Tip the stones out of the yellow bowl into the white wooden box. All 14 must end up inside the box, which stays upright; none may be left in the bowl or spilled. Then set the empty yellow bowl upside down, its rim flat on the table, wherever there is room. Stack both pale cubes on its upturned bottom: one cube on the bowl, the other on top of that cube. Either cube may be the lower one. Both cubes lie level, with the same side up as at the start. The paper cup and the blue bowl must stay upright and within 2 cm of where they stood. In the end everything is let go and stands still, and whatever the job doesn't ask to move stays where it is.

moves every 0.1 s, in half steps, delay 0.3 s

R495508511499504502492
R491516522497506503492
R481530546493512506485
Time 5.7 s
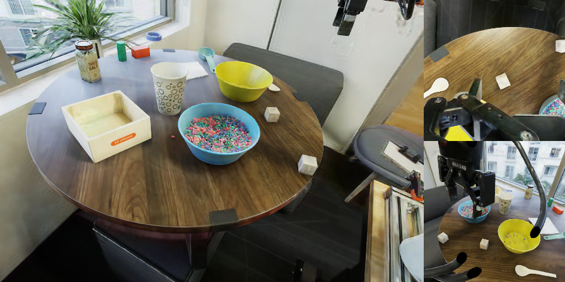C541 R573534384507599493471495405084e660473313

R468542565491518511491
R463544571490520513493
R458544578488522512493
R457544582488522512492
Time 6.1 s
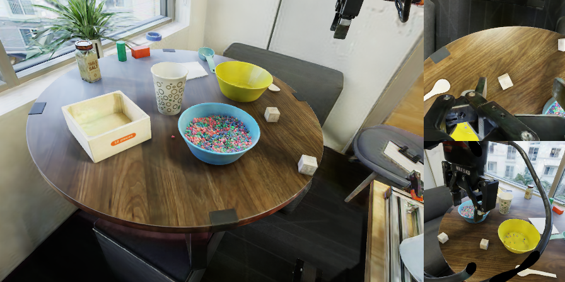C541 R573536386506599491468493405070e658473315

R454542583490520513494
R453544586490520513493
R452544588490520513493
R453544586490520513495
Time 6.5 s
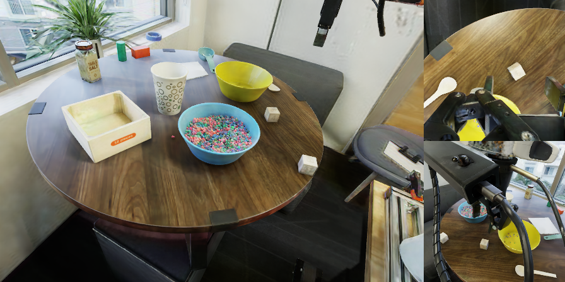C541 R569544396499599485458486410059e652473320

R454544589490518513493
R453546591489518515493
R454544589489518515495
R455546592490518513500
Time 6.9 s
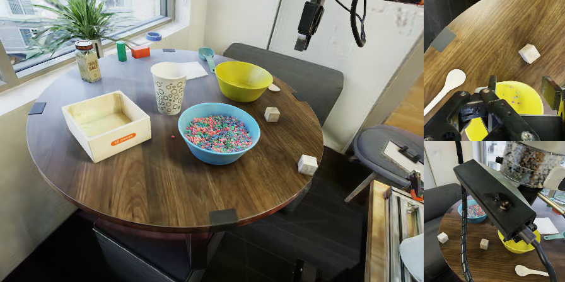C541 R564552407492598480449479417051e643475327

R455546592492518514500
R455544585493518512500
R462532569495512511500
R467528558496510509500
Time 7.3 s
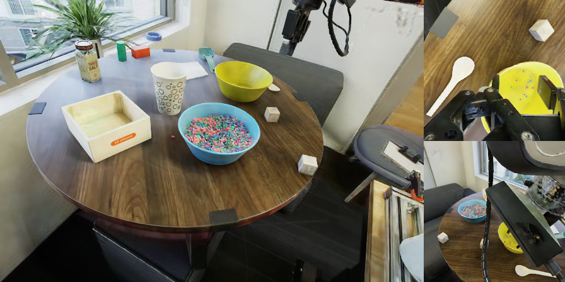C541 R559560417484596475442471424045e635479335

R468524550496508509500
R471520544498508510500
R475518539499506508500
R478516536499506508500
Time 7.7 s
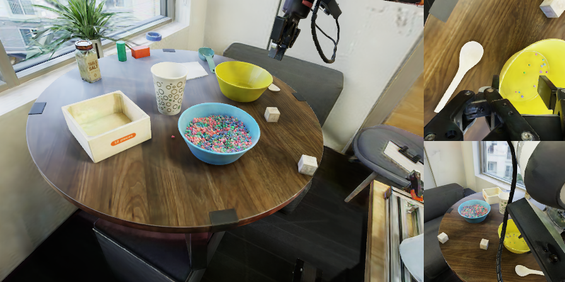C541 R555566425479594473437466430045e629483342

R480512533500504506500
R482510532500504506500
R483510530500504506500
R482510527500504506500
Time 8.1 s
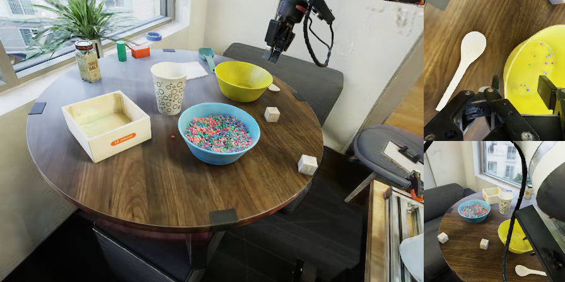C541 R553570429476593472436463433045e626486346

R483508525501504507500
R486504522501502507500
R488500519502502505500
R489496517
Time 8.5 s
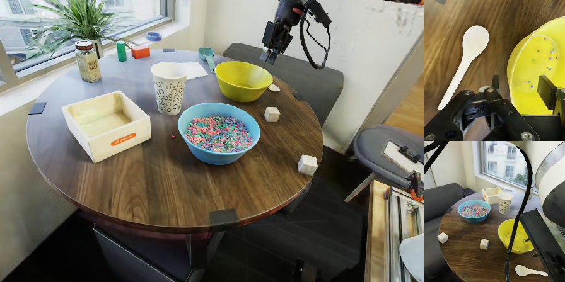C541 R552572431475592471435462435045e625487347

R489496515
R489496515
R489496515
R493498512
R494500508
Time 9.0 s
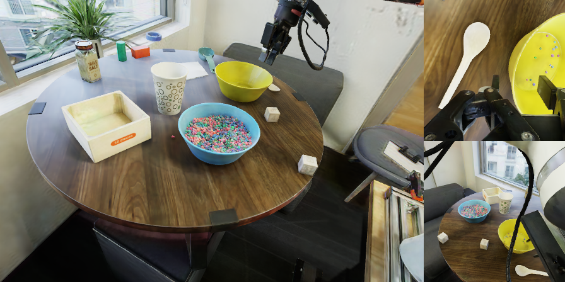C541 R551572432474592471434461435045e624488348

R496500505
hold
hold
hold
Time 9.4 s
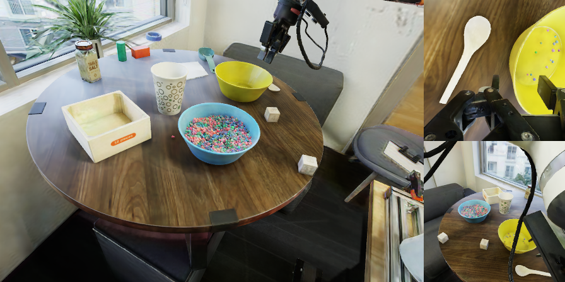C541 R550572434473592472434461435045e624488349

hold
hold
hold
R498516495
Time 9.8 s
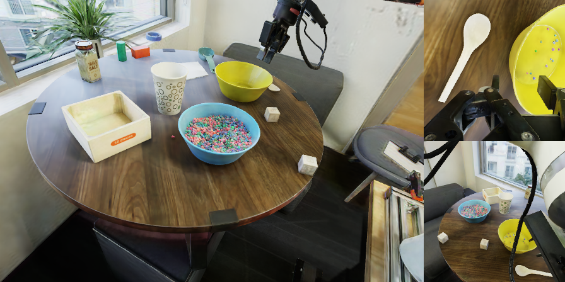C541 R550572434472592472435461435045e624489349

R493532491
R489550485
R489562480
R493554480498500499493
R497538481498500499493
R500518485500500500487
R503506488500500500492
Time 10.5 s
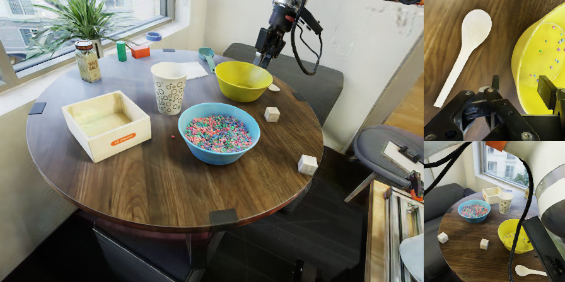C541 R548578433472592472435461435044e622490350

R503500488502500501464
R503500488500500500470
R504500486500500500472
R504500486500500500482
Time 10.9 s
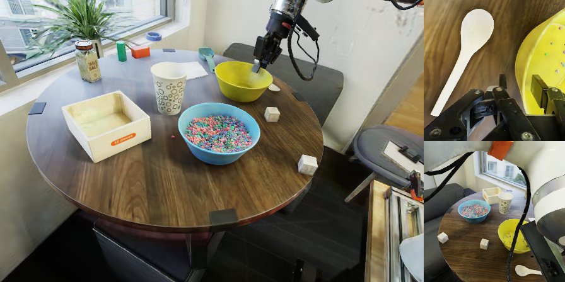C541 R547582433473592472435461435029e622491350

R505500489500500500490
R508502490500500500495
R509506493
R509506495
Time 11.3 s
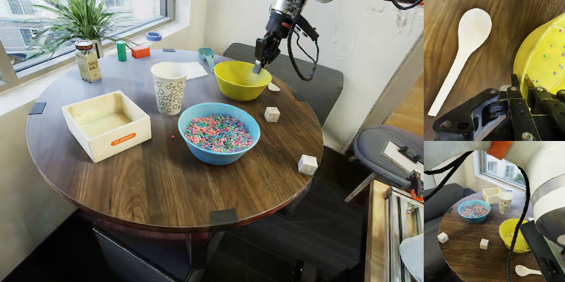C541 R546581432472592471436460435005e622490350

R509506495
R508504497
R506506496
R505506498
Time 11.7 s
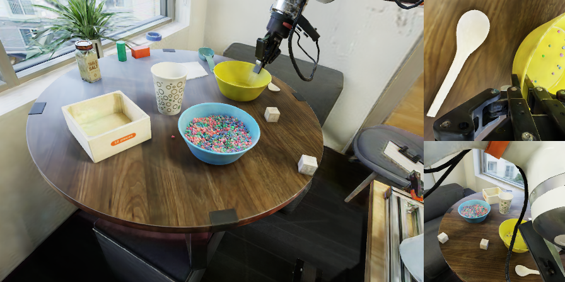C541 R547581431471591472435460435005e622490349

R503496499
R503486499
R495452491504494495496
R487418484506488492496
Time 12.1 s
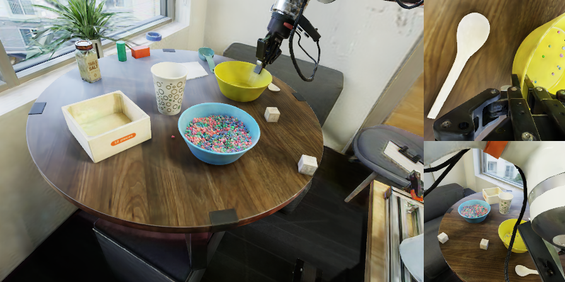C541 R547581431471592472435460435004e622489349

R470382468513476486496
R453354456518468484496
R437350449523464481496
R427358446526464479496
R423376446528464479496
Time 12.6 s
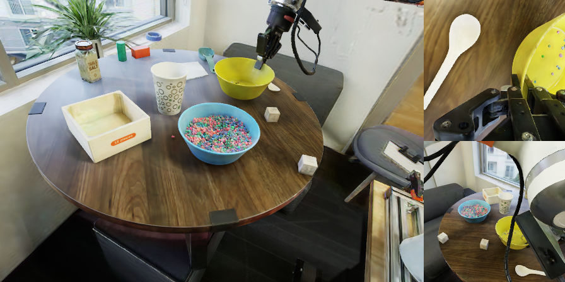C541 R545574427477593473440464428004e623488346

R420392447528462479496
R418404448529462482496
R418410448530462485496
R419422455529466488496
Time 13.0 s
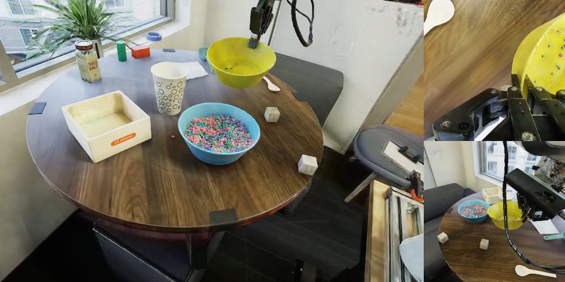C541 R534555417489598482457479412004e621486340

R425432462526468489496
R436442473524472490496
R434448476523472492496
R430452475523472492496
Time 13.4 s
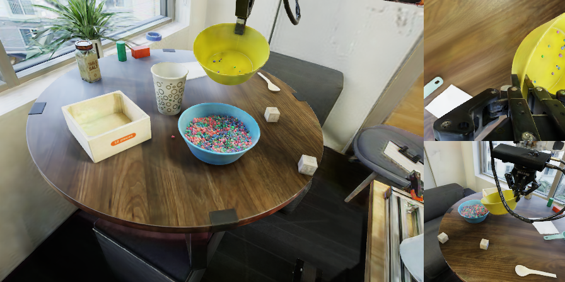C541 R522544406497600495475494403004e617486336

R432454476522474494496
R427456472524472495496
R426456471523472497496
R427458473523474497496
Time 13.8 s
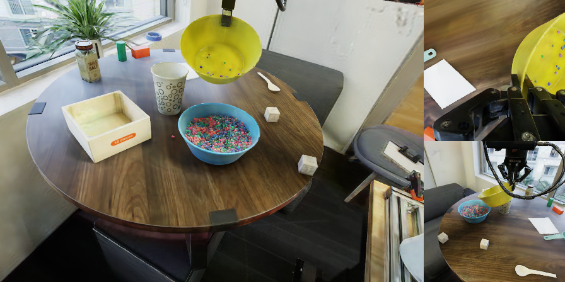C541 R512539398499600505491505401004e613487333

R420460473524474499496
R416462473525472502496
R417464476524474504496
R411466475526474506496
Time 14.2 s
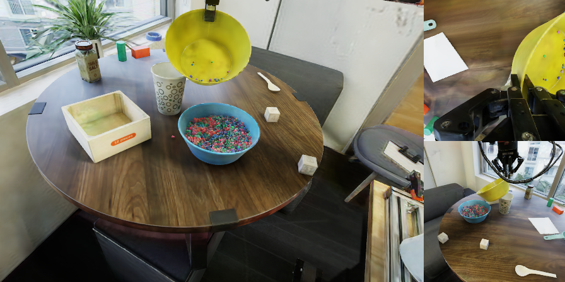C541 R503535391499599515507515401004e609489330

R408468476525474508496
R409470479525474508496
R407474478524474510496
R405478479526474511496
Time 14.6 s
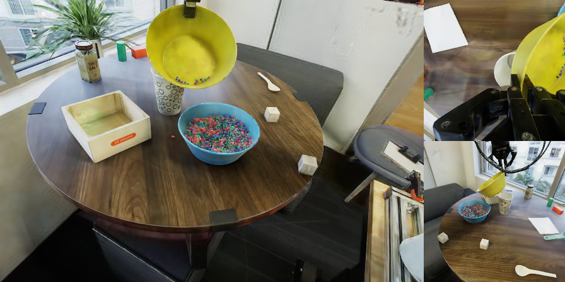C541 R492533383495597525522526406004e605491326

R407478483526476511496
R406482482525476513496
R401484482524474515496
R405484484524476515496
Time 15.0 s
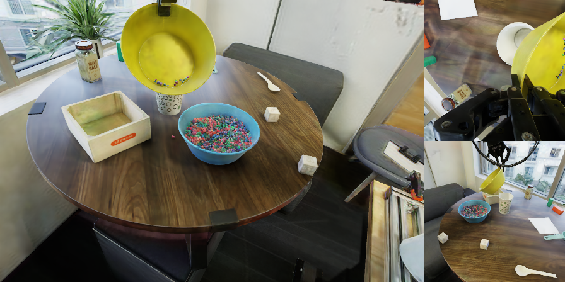C541 R480532376487593534535537414004e602493323

R403488487523476516496
R403492487523478516496
R406494491521480517496
R429490498516486513496
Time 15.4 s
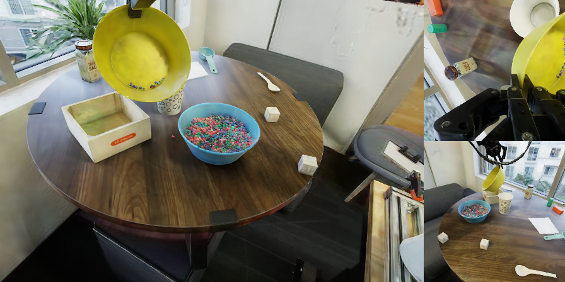C541 R467532371476588542545548425004e599496321

R438490504514488513496
R444486509512490512496
R446486510512492514496
R450486509510494513496
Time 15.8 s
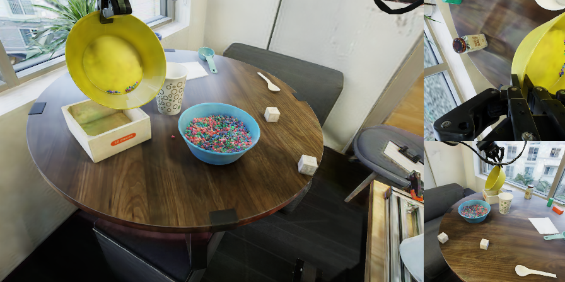C541 R456535366466582546551557435004e596499319

R455486509511496511496
R461486510509496510496
R463484510507498509496
R465484511507498509496
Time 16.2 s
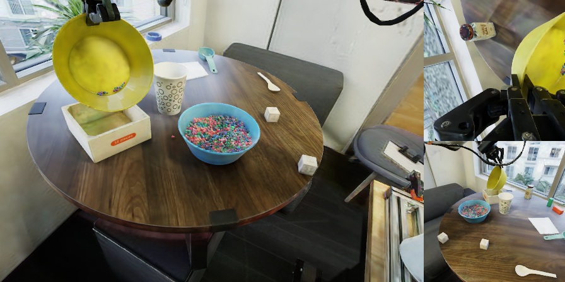C541 R451536365460579547552562441004e594500319

R464484513507498509496
R466482514507498509496
R471480516505500509496
R476478516503502508496
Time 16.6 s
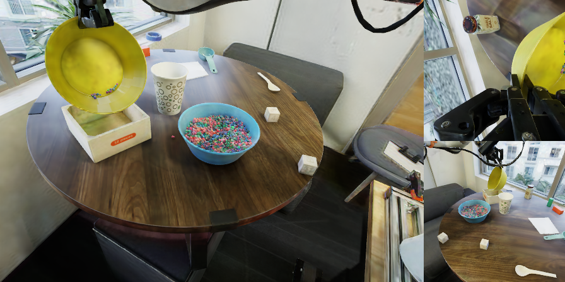C541 R448537364457577548553564444004e593501318

R480478517503502508496
R481476518504502506496
R481478518504504506496
R483478519504504506496
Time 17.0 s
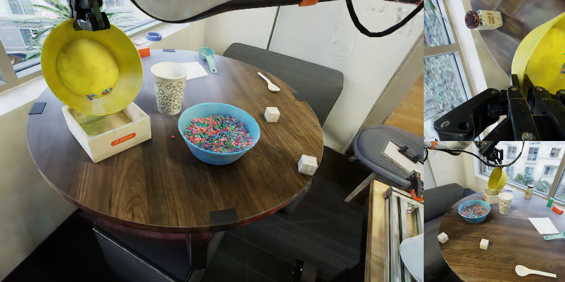C541 R446538364456576548553565446004e593502318

R484478517502504505496
R487476514500504506496
R492476510500504506496
R497480503
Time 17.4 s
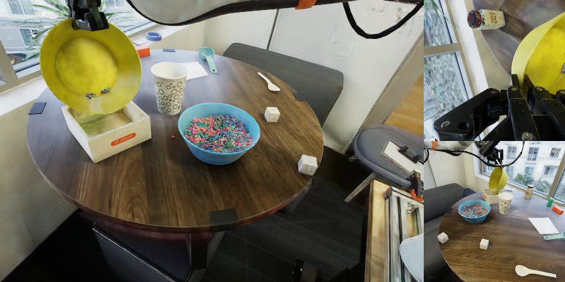C541 R445538364455575549553566447004e592503319

R502488496
R504496495
R504500495
R505502498
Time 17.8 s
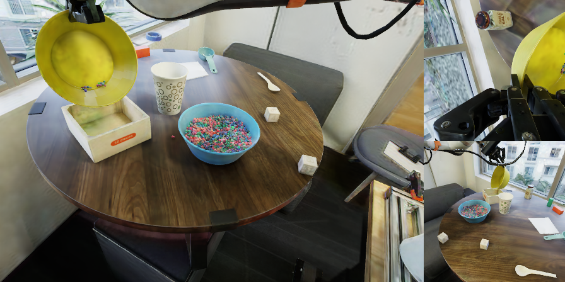C541 R443535367454573550551568447004e591505319

R504502500
R504502500
hold
hold
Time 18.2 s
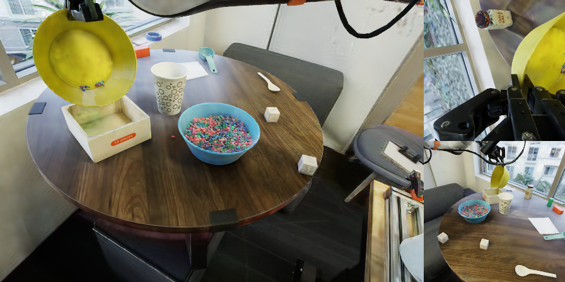C541 R443535366454573550550568446004e591505319

hold
hold
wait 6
R503496499
R503496499
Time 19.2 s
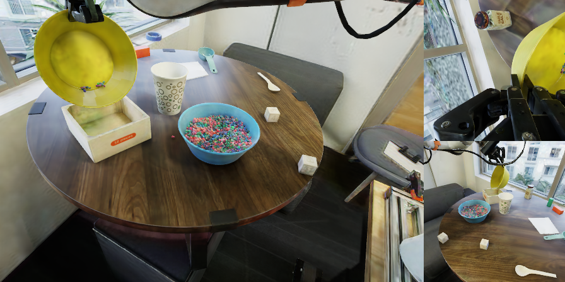C541 R443535366454574550550568446004e591505319

R500496500503500503496
R498496499507498505496
R494496498513498514496
R493496495521496522496
R502498490526496526496
R513500486525496528496
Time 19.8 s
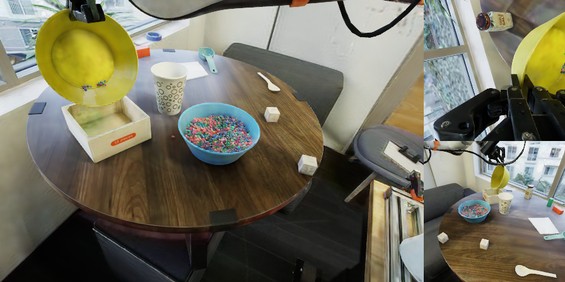C541 R444534367453572551549569447004e592504319

R524500480522496525496
R532496476520498524496
R536492472519498521496
R537490468519498521496
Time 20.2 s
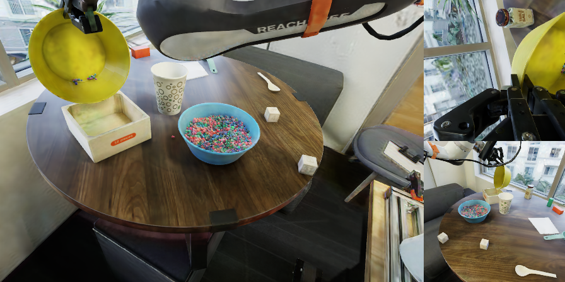C541 R442534366444557560540582459004e595499316

R536492467519498521496
R536492467519498521496
R534492466519498521496
R531492468519496521496
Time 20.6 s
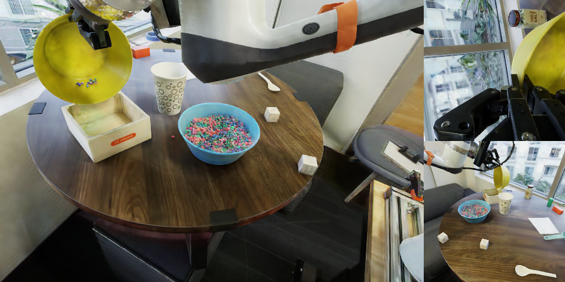C541 R446534362438543566530590469004e601493311

R528490469519498521496
R530488471521500522496
R528486475521502522496
R525484476519502521496
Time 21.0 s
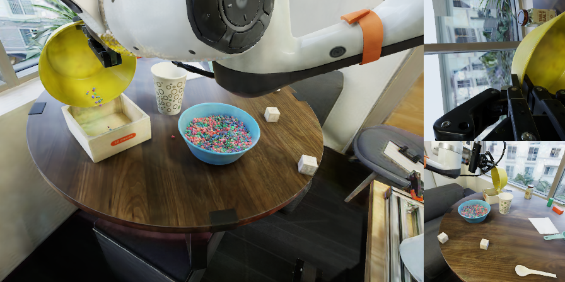C541 R451535357433529568521596480004e606490307

R519482480516502518496
R512478488512502514496
R509476493512504512496
R509474495512504512496
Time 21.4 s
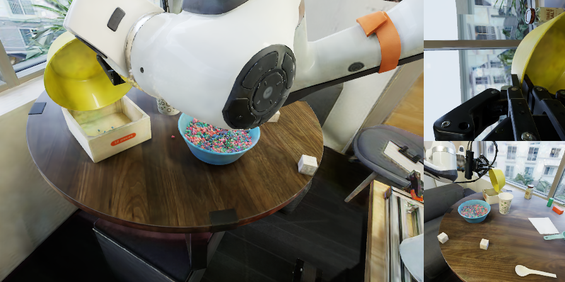C541 R455537352430517570512599488004e609488304

R508474492514504513496
R509476489515502515496
R507476490512502512496
R502474494509502510496
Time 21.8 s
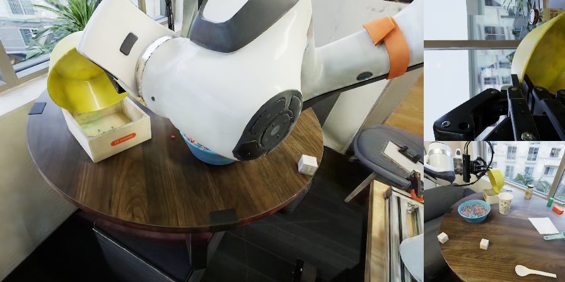C541 R457537351430511571507599493004e610487302

R498472499508502508496
R497468503506502507496
R494468504507502505496
R495468502507502505496
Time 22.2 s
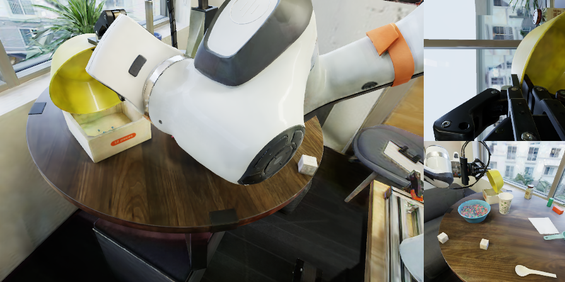C541 R459539349430506571504600496004e611487301

R494474500505502504496
R492482499
R492490499
R491494501
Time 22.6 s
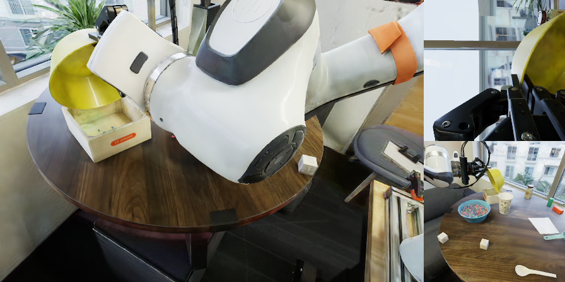C541 R459536349430503571502600497004e611486301

R493498501
R493500501
R496504500
R496504500
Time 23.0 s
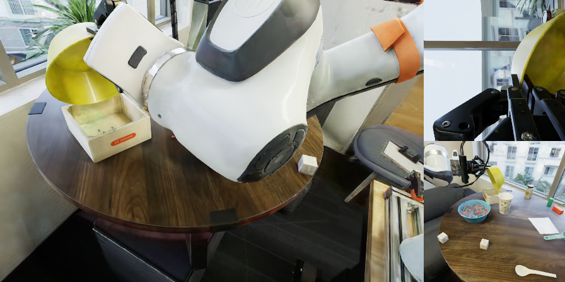C541 R459534349430502572501600498004e611486301

R496506500
R496504500
R496504500
hold
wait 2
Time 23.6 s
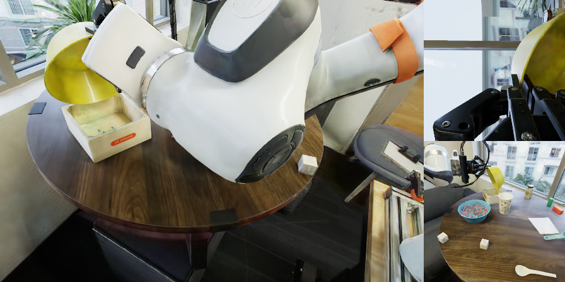C541 R459534349430502571501600498004e611487301

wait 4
R502488510
R506476518502500501496
R514464543505500504496
R524458562506500507496
R531458572508498508496
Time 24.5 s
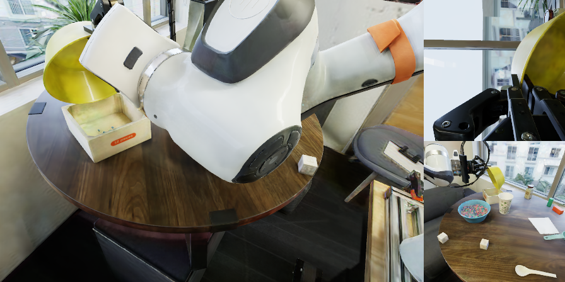C541 R458534350430501572501600499004e610487301

R539466577507498509496
R550478577504498510496
R557490576504498510496
R550496551501496509496
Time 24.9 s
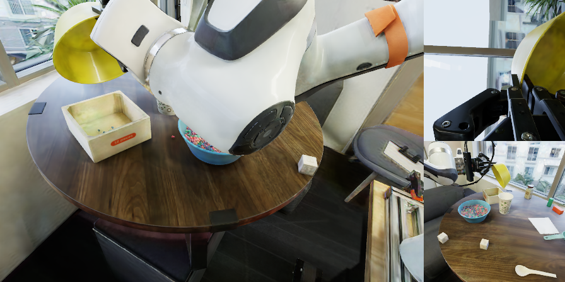C541 R460528359432496573499600505004e611486303

R554502547501498509496
R560504549501498509496
R567508557502500510496
R557508544501498509496
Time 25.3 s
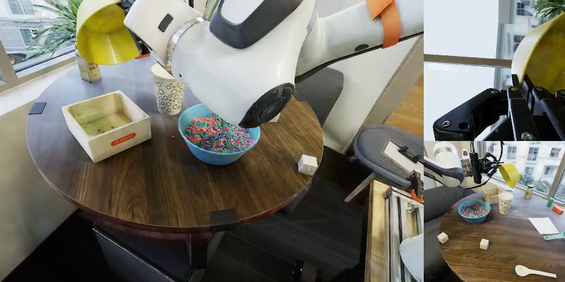C541 R464526372433491574496600509004e613485306

R564512544499498508496
R567514546499498508496
R575518553499500508496
R564514538497498507496
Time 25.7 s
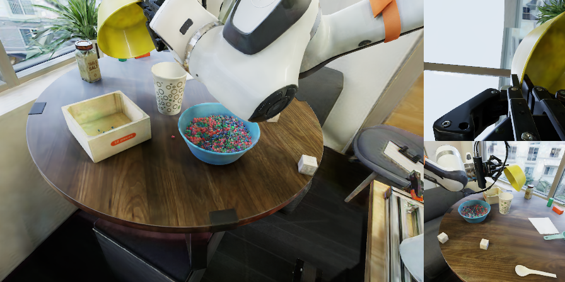C541 R471527381435487575494599512004e615483309

R565518536497498507496
R569520538498498506496
R577526543498500506496
R565522532498500506496
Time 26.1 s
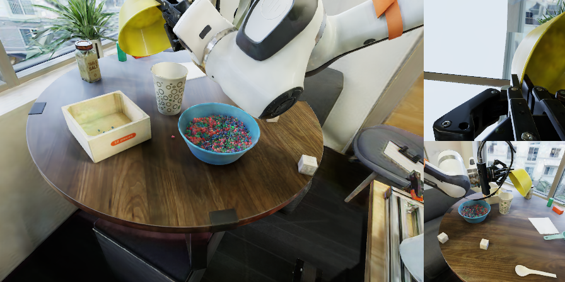C541 R478529391437485576493599514004e617482311

R567524531497498507496
R569526531497498507496
R577532539498500506496
R564526527496498505496
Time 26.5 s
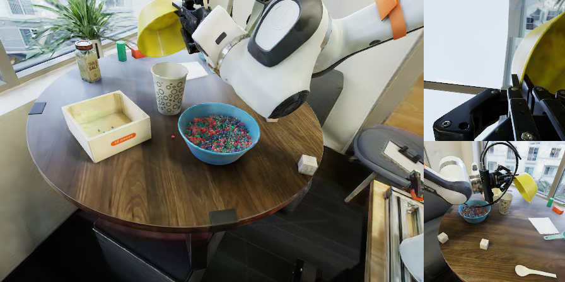C541 R486533399440484578493599515004e619481313

R564530527496498505496
R567532526495498507496
R576538532495498507496
R562530522495498507496
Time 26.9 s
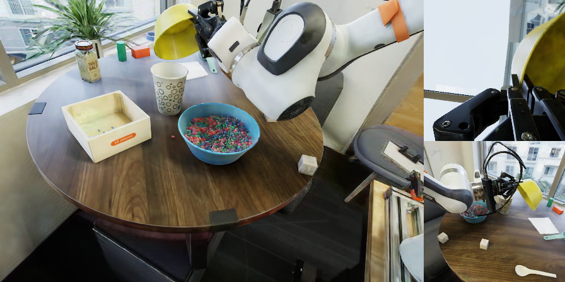C541 R494537406442483580493599516004e620481315

R562536522496498505496
R558536518496496505496
R558540518496496505496
R554538516495496507496
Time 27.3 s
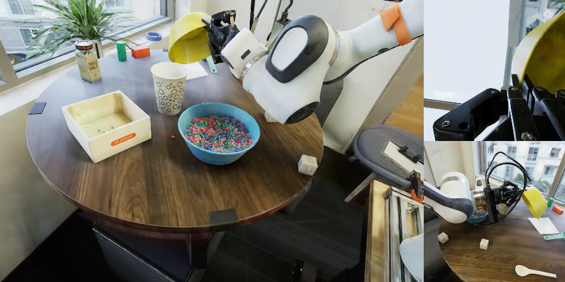C541 R502543413444484582494599516004e621480317

R540528508495496507496
R528526501496494505496
R521526496498494506496
R517528496498494506496
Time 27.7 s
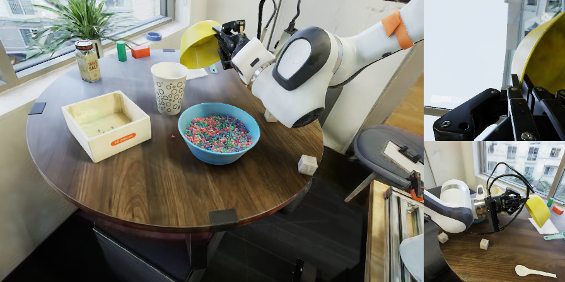C541 R510548418446484583494599515004e621480318

R517528496498494506496
R512528497498494506496
R512526497498494506496
R510524496498494506496
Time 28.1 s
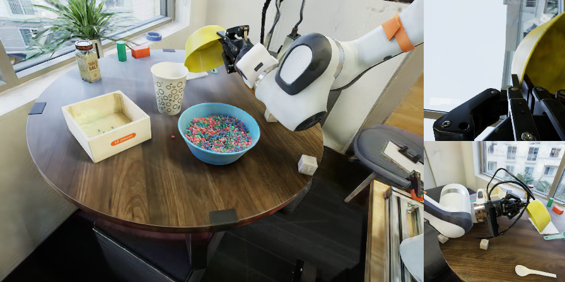C541 R512551419447485583494599514004e620481318

R510524496498494506496
R509520495498494506496
R508514492498494506496
R506510492498492506496
